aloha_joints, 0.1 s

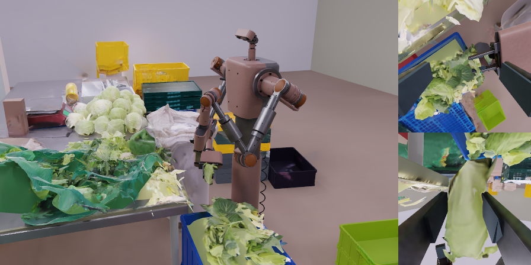R joints 124 -108 -146 -58 49 24 144, 369 295 32, 34 88 -33, -94 34 -7, 37. L joints -124 -78 104 -119 -55 136 -15, 424 334 172, -2 -30 -95, -59 -77 26, 77. Camera 942 1740 825, -32 -88 -34, -94 34 0
[-2.166, -1.366, 1.815, -2.078, -0.956, 2.366, -0.257, 0.99, 2.167, -1.885, -2.547, -1.013, 0.851, 0.419, 2.512, 0.47]

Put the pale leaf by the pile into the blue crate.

[-2.111, -1.346, 1.851, -2.113, -1.037, 2.418, -0.333, 0.99, 2.166, -1.885, -2.547, -1.013, 0.851, 0.419, 2.512, 0.41]
